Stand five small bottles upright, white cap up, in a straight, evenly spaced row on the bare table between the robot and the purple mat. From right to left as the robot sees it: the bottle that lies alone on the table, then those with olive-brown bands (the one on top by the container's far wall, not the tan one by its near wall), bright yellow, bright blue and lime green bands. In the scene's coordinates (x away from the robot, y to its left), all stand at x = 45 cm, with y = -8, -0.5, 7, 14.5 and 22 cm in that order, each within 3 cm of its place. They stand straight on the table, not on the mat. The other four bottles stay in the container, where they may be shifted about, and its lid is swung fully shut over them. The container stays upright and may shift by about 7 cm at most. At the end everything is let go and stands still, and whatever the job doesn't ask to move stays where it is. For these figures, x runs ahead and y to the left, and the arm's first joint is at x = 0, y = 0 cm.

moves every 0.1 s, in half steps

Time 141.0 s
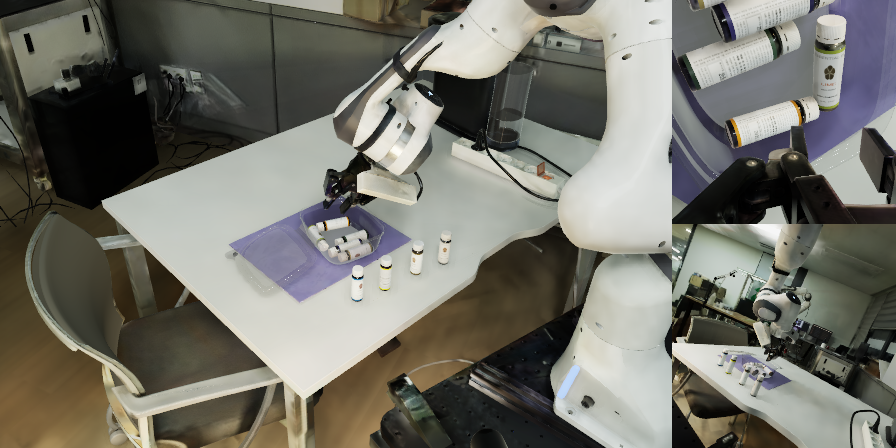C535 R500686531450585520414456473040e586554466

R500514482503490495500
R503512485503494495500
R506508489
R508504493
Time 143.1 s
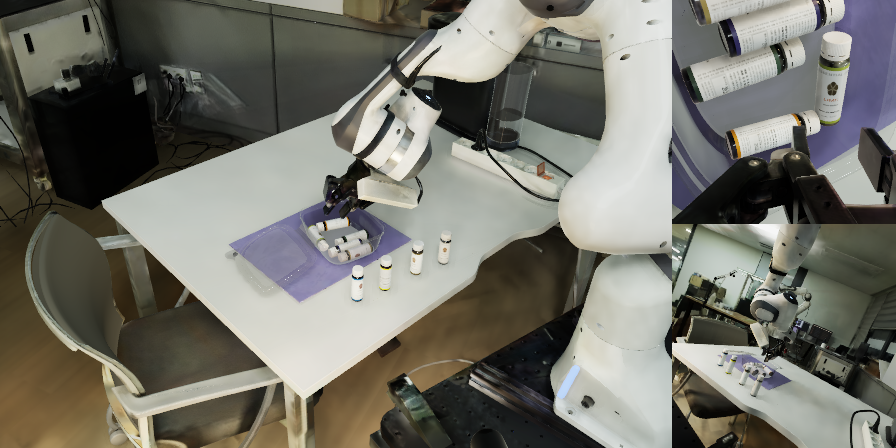C535 R500688528452585520414459470038e585554466

R490514498498498501493
R487518498
R485522497
R483528499
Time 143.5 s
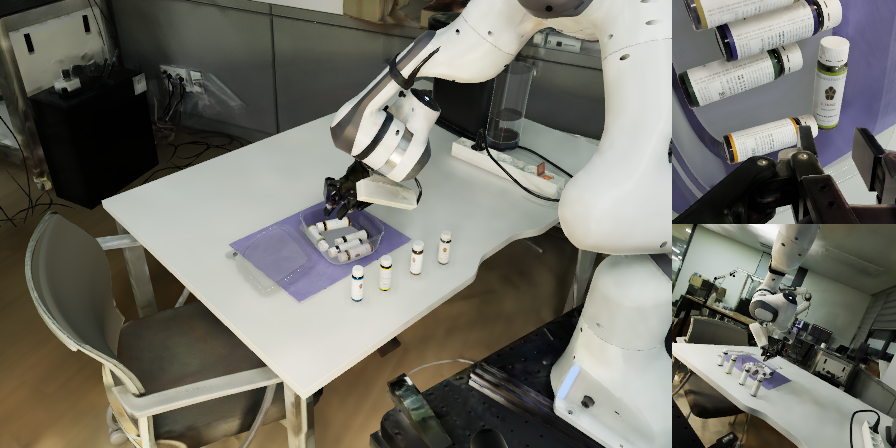C535 R499688527452586519414459469030e584554466

R482530500
R480530504
R478530508
R476530513501500502500
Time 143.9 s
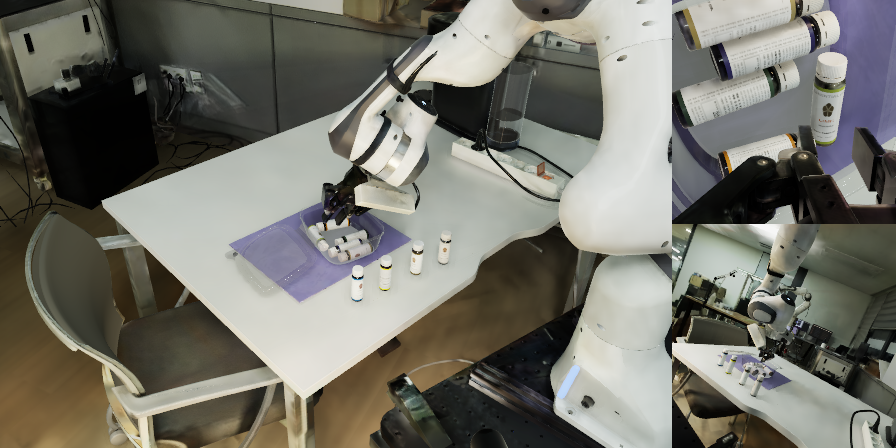C535 R498691525452586518414459469030e583555467

R478530514
R476530515
R476530515503500503500
R476530515
